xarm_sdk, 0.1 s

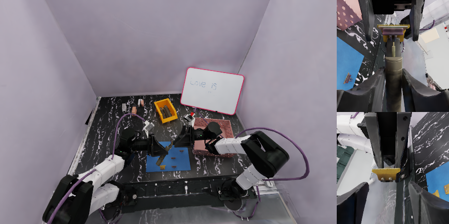R 200 8 196, -6 100 7, 61 9 -79, 60. L 167 63 182, 7 -99 -8, -61 -10 78, 22. Camera -124 68 826, 64 -4 -76, -5 -100 1
right.set_servo_cartesian([200.1, 8.2, 196.3, -85.1, -37.9, 0.2])
right.set_gripper_position(586)
left.set_servo_cartesian([166.8, 63.0, 181.7, 95.8, -38.0, 0.3])
left.set_gripper_position(220)

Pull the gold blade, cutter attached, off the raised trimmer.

right.set_servo_cartesian([199.0, 7.3, 199.7, -84.8, -38.4, -0.1])
left.set_servo_cartesian([168.5, 63.1, 181.1, 95.9, -38.3, 0.6])
left.set_gripper_position(4)
